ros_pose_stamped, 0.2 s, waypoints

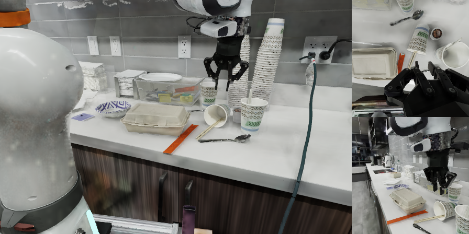R 427 -332 168, 23 5 -97, -13 -99 -8, 33. Camera -250 -262 332, 92 12 -38, 12 -99 0
pose: {position: {x: 0.4275, y: -0.3317, z: 0.1676}, orientation: {x: -0.990, y: 0.071, z: -0.115, w: 0.032}}
gripper: {position: 0.0327}

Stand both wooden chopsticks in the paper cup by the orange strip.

pose: {position: {x: 0.4138, y: -0.3032, z: 0.1376}, orientation: {x: -0.982, y: 0.187, z: -0.021, w: 0.012}}
gripper: {position: 0.0334}
